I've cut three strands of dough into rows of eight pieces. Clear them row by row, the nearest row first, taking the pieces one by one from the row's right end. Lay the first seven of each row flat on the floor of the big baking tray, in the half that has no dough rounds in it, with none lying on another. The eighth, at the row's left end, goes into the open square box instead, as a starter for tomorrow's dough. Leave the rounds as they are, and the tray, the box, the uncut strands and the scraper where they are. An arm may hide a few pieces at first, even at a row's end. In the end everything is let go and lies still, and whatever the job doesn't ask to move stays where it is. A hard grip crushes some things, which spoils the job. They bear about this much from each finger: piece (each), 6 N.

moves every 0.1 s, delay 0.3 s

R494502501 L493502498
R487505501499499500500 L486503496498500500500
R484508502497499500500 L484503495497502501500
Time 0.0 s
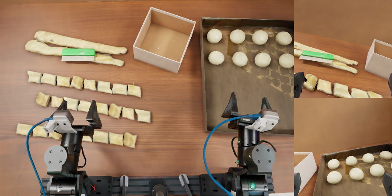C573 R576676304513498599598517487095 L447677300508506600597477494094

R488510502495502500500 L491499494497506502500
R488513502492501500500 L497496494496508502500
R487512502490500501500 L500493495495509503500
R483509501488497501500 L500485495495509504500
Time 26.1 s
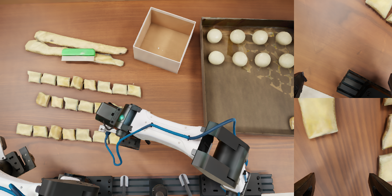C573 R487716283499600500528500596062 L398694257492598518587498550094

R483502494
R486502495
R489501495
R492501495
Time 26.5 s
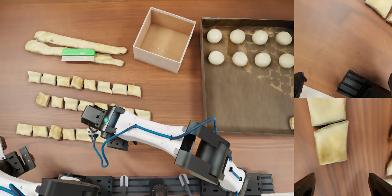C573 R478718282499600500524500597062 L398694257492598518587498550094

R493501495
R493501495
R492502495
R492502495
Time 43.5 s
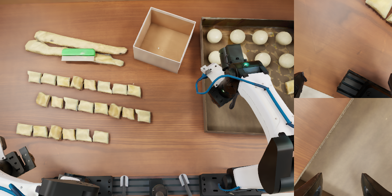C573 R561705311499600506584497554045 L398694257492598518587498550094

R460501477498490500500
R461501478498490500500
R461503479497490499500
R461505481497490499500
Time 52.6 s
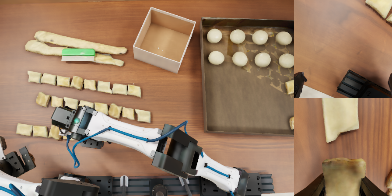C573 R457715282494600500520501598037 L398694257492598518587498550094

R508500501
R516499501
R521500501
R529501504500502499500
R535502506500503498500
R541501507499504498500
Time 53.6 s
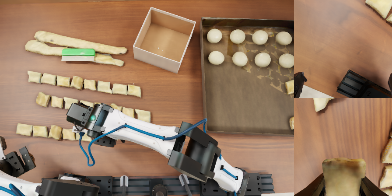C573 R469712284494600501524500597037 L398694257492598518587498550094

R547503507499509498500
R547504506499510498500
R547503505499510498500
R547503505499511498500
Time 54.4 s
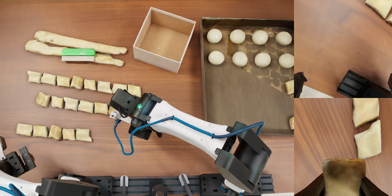C573 R498708289494600503542500591037 L398694257492598518587498550094

R548505502498513497500
R548505502497513497500
R548505502497513497500
R548506501496513497500
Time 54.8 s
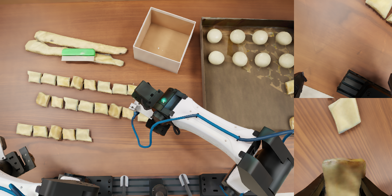C573 R512706292494600504554500584037 L398694257492598518587498550094

R548506499496512497500
R548507498496512497500
R548508498495511497500
R546509497495511497500
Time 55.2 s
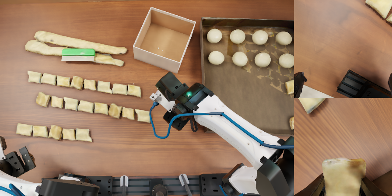C573 R527704295494600506567500574037 L398694257492598518587498550094

R546511497495510497500
R545511496495510498500
R545512496495510498500
R545513496494510498500
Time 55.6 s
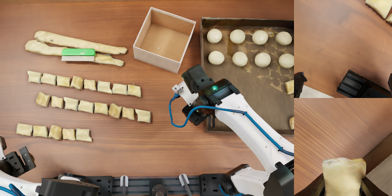C573 R542703297496600507579499562037 L398694257492598518587498550094

R544513496494510499500
R539513495494508499500
R538515494494508500500
R538517494494508500500
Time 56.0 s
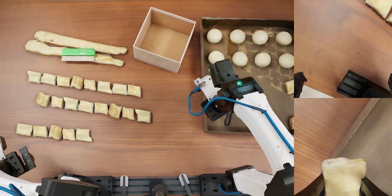C573 R557703300497600507588499548037 L398694257492598518587498550094

R540519495493509500500
R540520496493508501500
R540521498493508501500
R539519501495508501500
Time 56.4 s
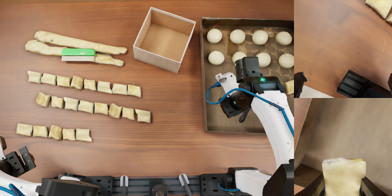C573 R571703301499600507594498535037 L398694257492598518587498550094

R539516505496508501500
R540514508497508501500
R541513509498507501500
R541514508498507501500
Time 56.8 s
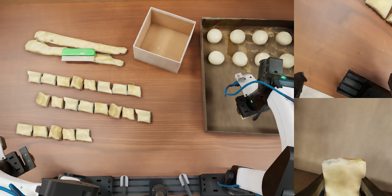C573 R585707300500600503598500522037 L398694257492598518587498550094

R541514508498507502500
R541515508497507502500
R541516508497506502500
R540516507498506502500
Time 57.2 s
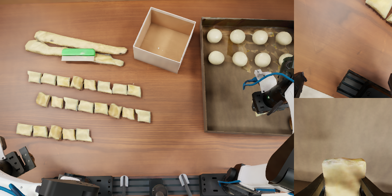C573 R601709302500600503600500509037 L398694257492598518587498550094

R540516507498505502500
R541516507498505502500
R541517507498504502500
R540518505497504503500
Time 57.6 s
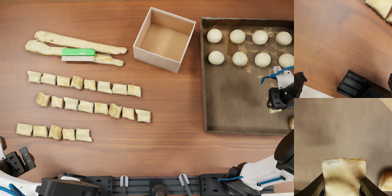C573 R613710305500600502600500500037 L398694257492598518587498550094

R537519504497502503500
R535520503497501503500
R529522504497499503500
R525524505498499502500
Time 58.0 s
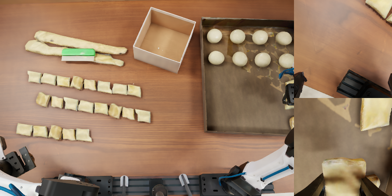C573 R629712308502600504600499493037 L398694257492598518587498550094

R508531497496498504500
R496535489494498506500
R490536486493499507500
R488534485493499507500
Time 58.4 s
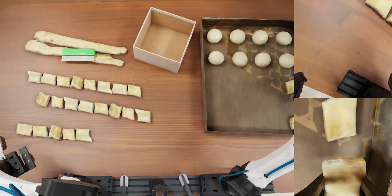C573 R639714310502600504600498491037 L398694257492598518587498550094

R490535486494499507500
R492535488495499506500
R492534489495499505500
R490532489495500506500
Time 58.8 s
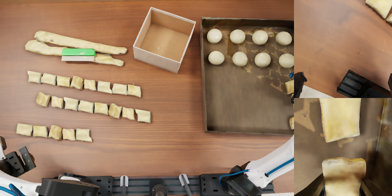C573 R638718309500600502600500492037 L398694257492598518587498550094

R494523493496499504500
R498515498498499502500
R498515498498499502500
R498515497498499503500
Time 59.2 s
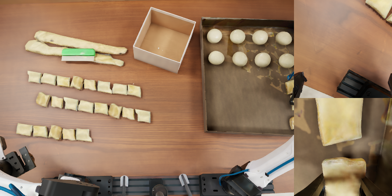C573 R639721309500600502600500492037 L398694257492598518587498550094

R497515497498499503500
R497515497498499503500
R497515497498500503500
R497515497498499503500
R497514497497500503500
R497511496498500503500
R498506498
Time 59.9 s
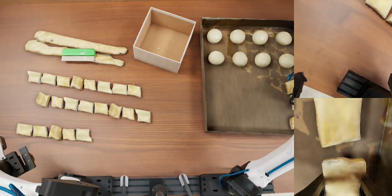C573 R639722309501600502600499492037 L398694257492598518587498550094

R499502499
hold
hold
hold
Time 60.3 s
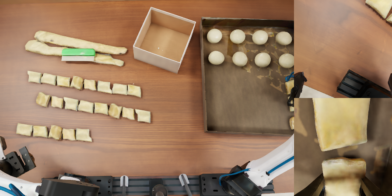C573 R638724309498600501600502493037 L398694257492598518587498550094

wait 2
R499501499
R499501499
R499501499
hold
R499501499499500500509
R499501499499500500509
R500494500500500499505
R501488500501500498500
R501480501503500497500
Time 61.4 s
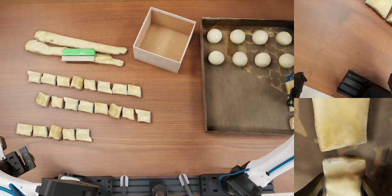C573 R638725309498600501600502493042 L398694257492598518587498550094

R502471501504500495500
R502461502506500494500
R503454503507500493500
R498457502506500494500
R494464500504500496500
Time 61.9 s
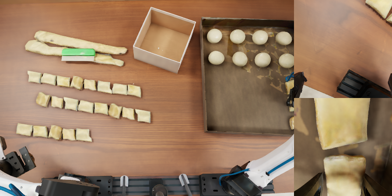C573 R638723309499600501600501493044 L398694257492598518587498550094

R484473499502499497500
R476479498502499498500
R466481497502497498500
R460482498503496497500
